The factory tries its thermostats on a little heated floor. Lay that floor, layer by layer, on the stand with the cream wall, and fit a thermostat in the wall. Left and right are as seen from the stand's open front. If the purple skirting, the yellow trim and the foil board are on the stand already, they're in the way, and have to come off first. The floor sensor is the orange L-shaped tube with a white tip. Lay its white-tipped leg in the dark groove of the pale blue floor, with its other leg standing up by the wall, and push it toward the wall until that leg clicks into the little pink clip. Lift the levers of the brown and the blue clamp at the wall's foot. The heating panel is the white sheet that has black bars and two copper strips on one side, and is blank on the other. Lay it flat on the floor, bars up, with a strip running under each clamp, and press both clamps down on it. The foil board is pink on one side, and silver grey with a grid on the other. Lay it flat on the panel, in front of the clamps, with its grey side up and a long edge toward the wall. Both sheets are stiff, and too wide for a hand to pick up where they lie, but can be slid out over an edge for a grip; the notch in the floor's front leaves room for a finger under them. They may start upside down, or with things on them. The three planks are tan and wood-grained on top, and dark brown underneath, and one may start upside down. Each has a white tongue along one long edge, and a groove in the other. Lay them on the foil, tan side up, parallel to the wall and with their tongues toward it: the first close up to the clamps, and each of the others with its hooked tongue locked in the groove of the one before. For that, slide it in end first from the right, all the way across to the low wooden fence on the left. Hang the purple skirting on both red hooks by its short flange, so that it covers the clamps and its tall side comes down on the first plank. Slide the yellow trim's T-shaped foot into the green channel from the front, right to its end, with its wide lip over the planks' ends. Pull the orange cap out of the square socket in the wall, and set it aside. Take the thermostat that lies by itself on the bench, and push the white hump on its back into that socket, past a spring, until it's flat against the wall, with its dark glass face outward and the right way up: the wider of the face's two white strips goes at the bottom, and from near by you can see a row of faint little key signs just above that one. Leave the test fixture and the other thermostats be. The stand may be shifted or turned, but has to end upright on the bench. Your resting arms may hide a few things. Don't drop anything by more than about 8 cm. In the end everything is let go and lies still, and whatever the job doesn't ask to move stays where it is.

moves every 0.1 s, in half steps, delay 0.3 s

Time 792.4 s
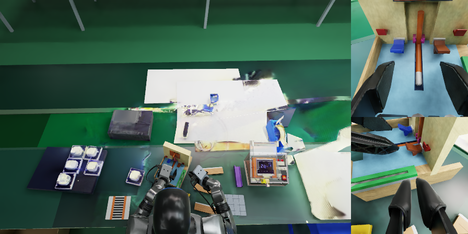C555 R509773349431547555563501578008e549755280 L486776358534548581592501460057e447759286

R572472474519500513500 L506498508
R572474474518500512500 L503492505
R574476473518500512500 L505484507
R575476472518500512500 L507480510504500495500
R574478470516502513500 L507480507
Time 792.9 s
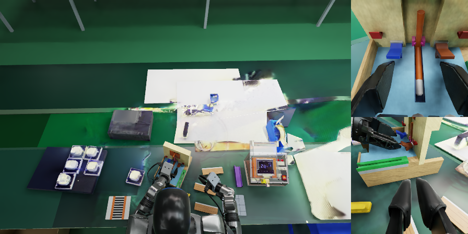C555 R523769342426533559562498578008e552752269 L487777360536550579591501459057e448758289

R549484483510502508500 L507482507504500495500
R527492493507502503500 L510476510504502495500
R512496496 L510468515507502495500
R509498499 L512466521507502495500
R507498500 L516462526508500494500
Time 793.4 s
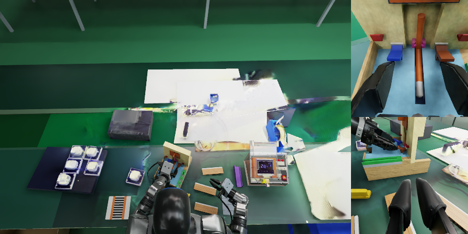C555 R535765337424520562562496578008e553750265 L487777361535550579591500459057e448758290

R507498500 L513466522507500493500
R507500500 L510472515507500493500
R504500499 L507478510507500493500
L507478510508500494500
L503474500507500495500
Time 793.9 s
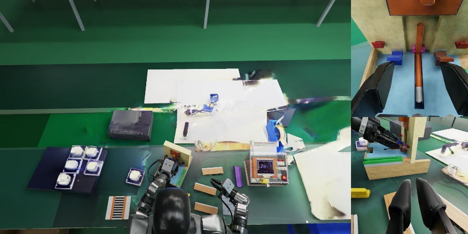C555 R535765337424519562562495578008e553750265 L488775363536551579591501458057e449757293

L499474491507500495500
L497472485505500494500
L499480491
L495494489
L492496489
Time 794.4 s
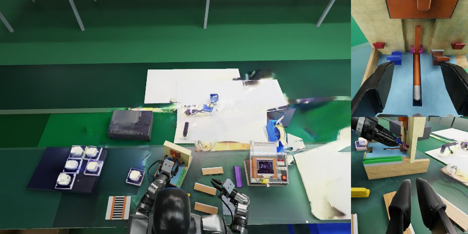C555 R536765337424519562562495578008e553750265 L488772362537549579591500458057e449757292

L492496486
L492494486
L492494486
L493496490
L497498495
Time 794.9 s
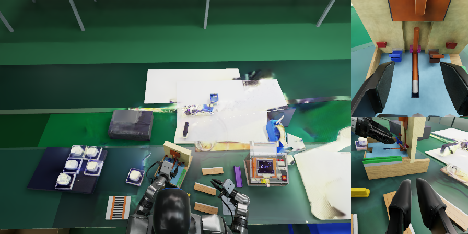C555 R536765337424519562562495578008e553750265 L487771359537547580591499458057e448758289

hold
hold
hold
L501520504498502501500
L504540512
L510538522
